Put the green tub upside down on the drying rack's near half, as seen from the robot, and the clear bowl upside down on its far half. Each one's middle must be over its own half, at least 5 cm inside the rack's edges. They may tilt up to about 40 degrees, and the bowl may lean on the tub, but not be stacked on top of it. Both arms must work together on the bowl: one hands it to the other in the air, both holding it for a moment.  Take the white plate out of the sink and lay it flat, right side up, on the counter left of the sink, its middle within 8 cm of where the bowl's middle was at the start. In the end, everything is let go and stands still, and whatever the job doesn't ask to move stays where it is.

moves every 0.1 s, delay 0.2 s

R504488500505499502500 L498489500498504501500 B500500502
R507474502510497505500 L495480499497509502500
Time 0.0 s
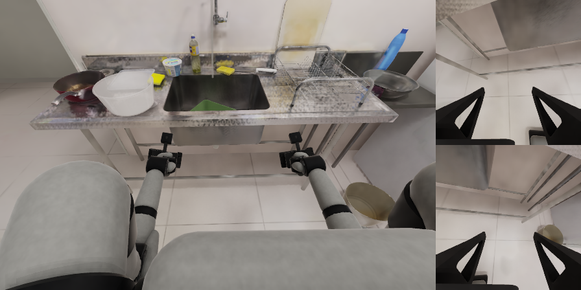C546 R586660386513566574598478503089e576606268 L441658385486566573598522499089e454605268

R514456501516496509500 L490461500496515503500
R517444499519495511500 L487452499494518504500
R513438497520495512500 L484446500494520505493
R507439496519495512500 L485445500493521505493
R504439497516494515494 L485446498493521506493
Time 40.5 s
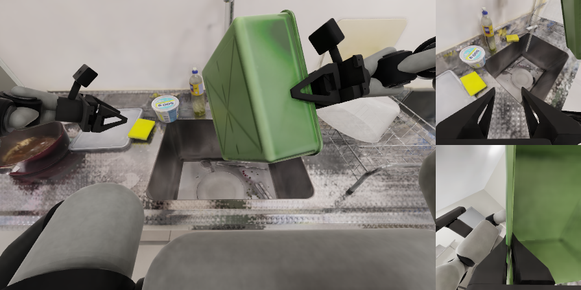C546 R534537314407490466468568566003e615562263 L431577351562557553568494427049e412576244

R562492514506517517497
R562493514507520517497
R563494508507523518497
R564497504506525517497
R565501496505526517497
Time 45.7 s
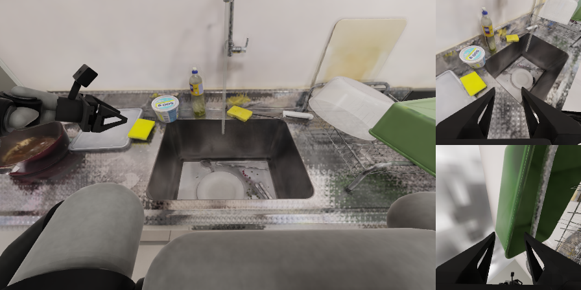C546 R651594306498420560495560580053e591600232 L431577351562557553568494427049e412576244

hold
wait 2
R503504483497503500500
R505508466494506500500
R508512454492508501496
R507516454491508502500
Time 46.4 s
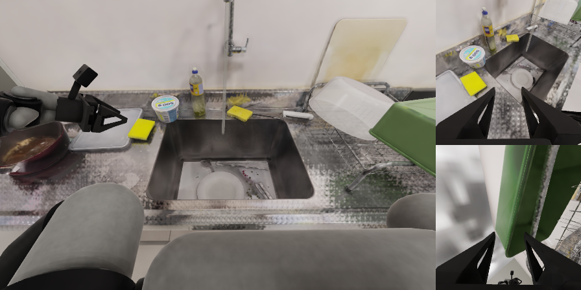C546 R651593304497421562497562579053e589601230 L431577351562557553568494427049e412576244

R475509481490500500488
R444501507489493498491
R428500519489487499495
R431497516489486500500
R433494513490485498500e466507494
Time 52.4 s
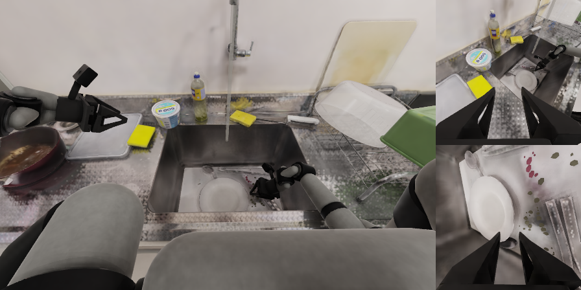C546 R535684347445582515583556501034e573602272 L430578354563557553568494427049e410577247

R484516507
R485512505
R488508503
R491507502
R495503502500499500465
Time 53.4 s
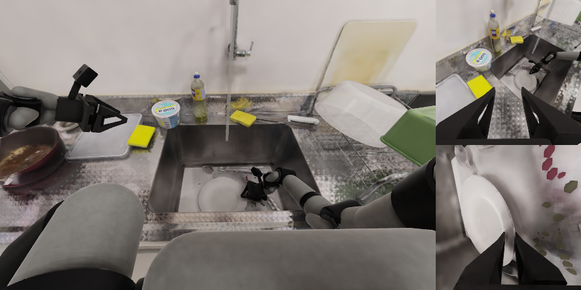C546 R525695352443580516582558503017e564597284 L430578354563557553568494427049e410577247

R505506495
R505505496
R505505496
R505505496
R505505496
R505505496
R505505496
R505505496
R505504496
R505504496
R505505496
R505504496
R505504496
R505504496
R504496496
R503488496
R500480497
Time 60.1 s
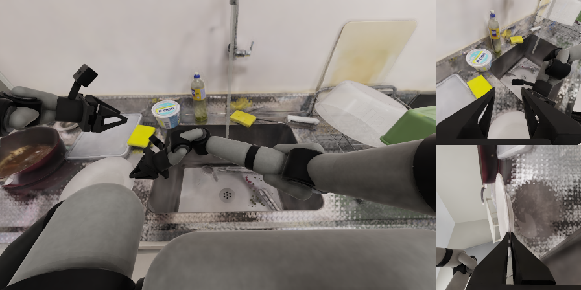C546 R430616329411539479537592513004e542574302 L430578354563557553568494427049e410577247

R501507502500501503496
R502516504499501505496
R504520504498501504496
R504520501498501502496
R501513499
R499510499499500502496
R500512499
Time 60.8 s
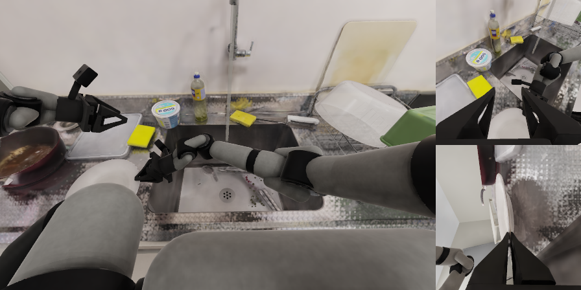C546 R430623330408533479531594511004e541576302 L430578354563557553568494427049e410577247

R502514500500500501496
R503512499
R503509499
R504509499
R504509499
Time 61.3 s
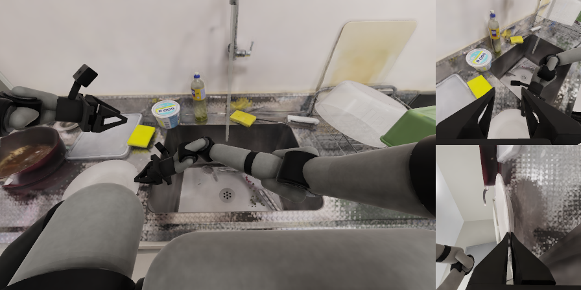C546 R430624330407529479527596511004e539576301 L430578354563557553568494427049e410577247

R503509499
R503509499
R503508499
R504507499
R503506499
R502505499
R502504500
R502504500
R502504500
R502503500
R502503500
R502503500
R502503500
R502503500
R502503500
R501502500
R501502500
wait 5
R501501500500500499518
R501501500500500500518
R499496500499500502513
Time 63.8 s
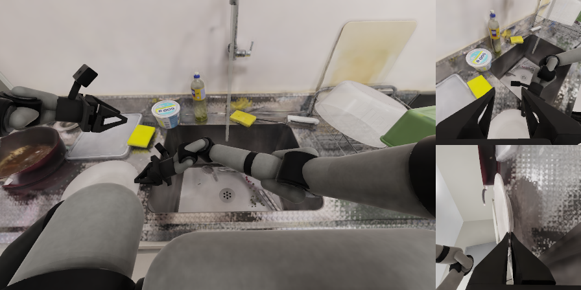C546 R430626330407530479528595511006e539576301 L430578354563557553568494427049e410577247

R496491501499500503500
R496492501
R496492500
R497493500
R509492505
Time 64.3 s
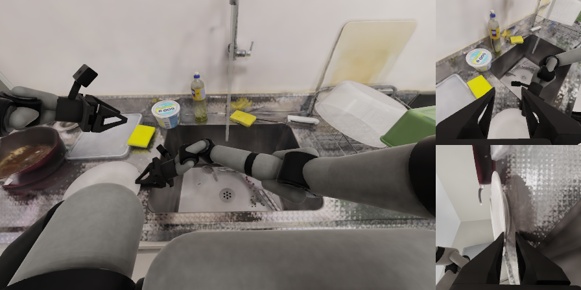C546 R431628330408532479530595512021e540576301 L430578354563557553568494427049e410577247

R522491509
R534489513500503500508
R540486514500506500508
R544479512500509499513
R549475511500511498509
R551473509501512499513
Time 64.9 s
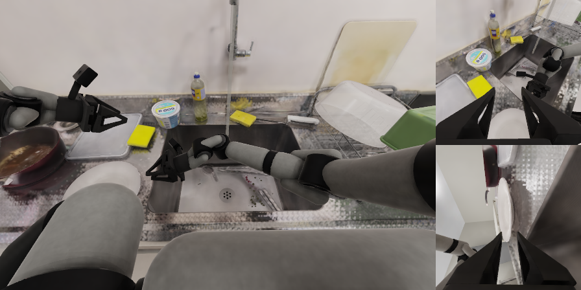C546 R443620333406529483528596509029e554577300 L430578354563557553568494427049e410577247

R552474508500512498509
R533487505500507498505
R513498504
hold
hold
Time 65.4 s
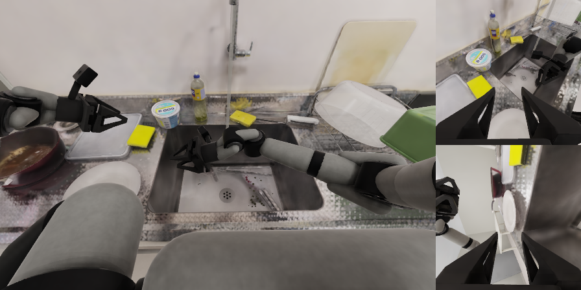C546 R463609337405530498530595504043e577576295 L430578354563557553568494427049e410577247

hold
hold
hold
hold
hold
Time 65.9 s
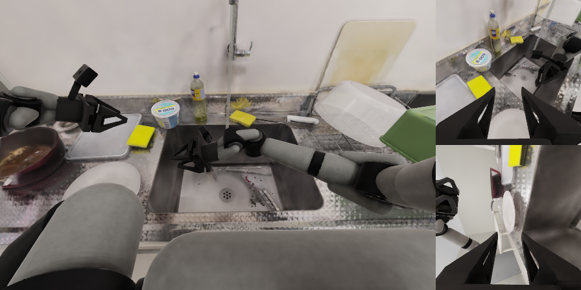C546 R463609337405530498530595504043e577576295 L430578354563557553568494427049e410577247

hold
hold
hold
hold
hold
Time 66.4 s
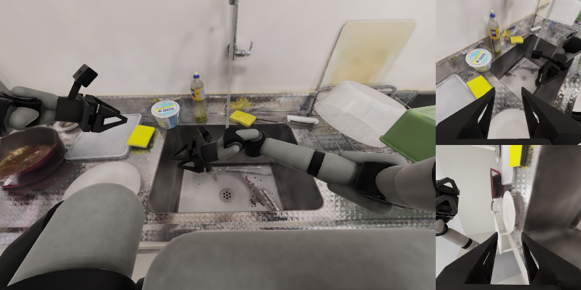C546 R463609337405530498530595505043e577576295 L430578354563557553568494427049e410577247

hold
hold
hold
hold
hold
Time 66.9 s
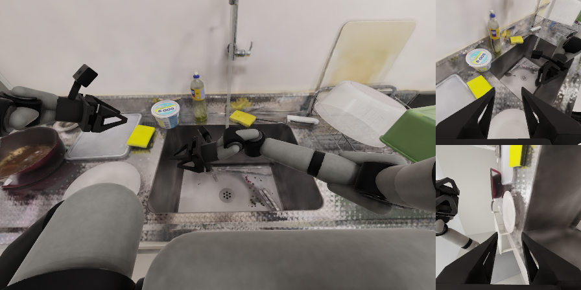C546 R463609337405530498530595505043e577576295 L430578354563557553568494427049e410577247

done
